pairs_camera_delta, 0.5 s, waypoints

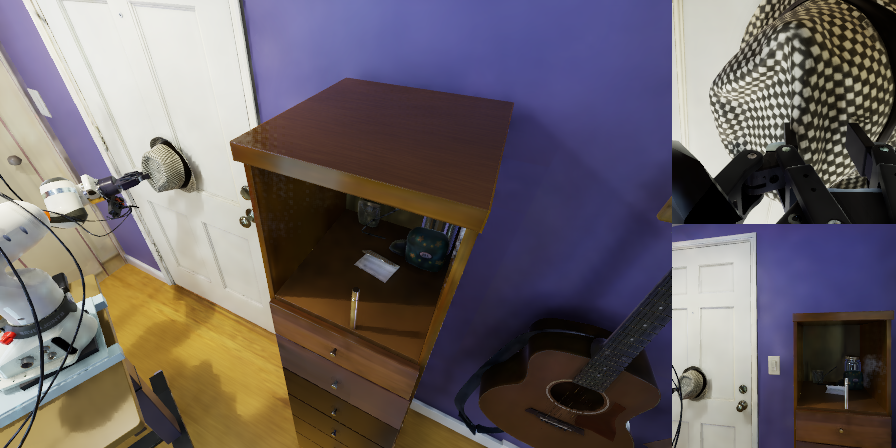R -769 -201 1266, 89 -38 25, -41 -45 79, 41. Camera 202, 1 -77 -64

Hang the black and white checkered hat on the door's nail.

position x=+0 y=+5 z=+3 rotation rx=-0.9 ry=-1.4 rz=+1.5 grip=+7
